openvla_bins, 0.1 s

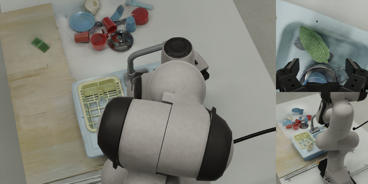R 127 21 1311, 9 40 91, 55 74 -38, 75. Camera 1294, 0 -47 -88

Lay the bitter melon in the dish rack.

129 128 128 129 123 115 224
